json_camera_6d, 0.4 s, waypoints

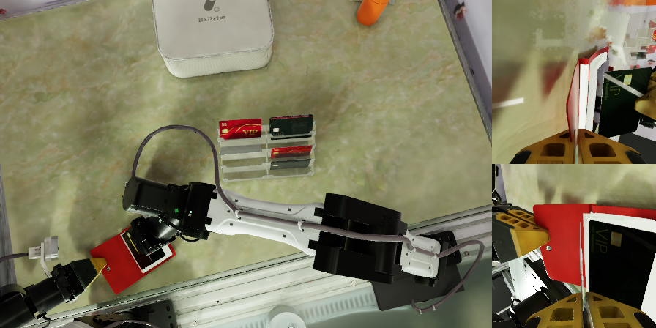R -209 160 730, -61 52 60, 57 -24 78, 1. L -302 208 753, 73 -40 54, 39 -40 -83, 1. Camera 808, 0 -17 -99
{"right": {"position": [-0.209, 0.160, 0.730], "rotation": [-0.554, -0.818, 0.154, 0.572, -0.239, 0.785], "gripper": 0.001}, "left": {"position": [-0.302, 0.208, 0.753], "rotation": [-0.554, -0.821, 0.138, 0.391, -0.403, -0.827], "gripper": 0.001}}

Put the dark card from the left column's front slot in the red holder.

{"right": {"position": [-0.208, 0.161, 0.737], "rotation": [-0.552, -0.820, 0.154, 0.578, -0.242, 0.779], "gripper": 0.000}, "left": {"position": [-0.303, 0.208, 0.754], "rotation": [-0.555, -0.820, 0.138, 0.390, -0.403, -0.828], "gripper": 0.000}}
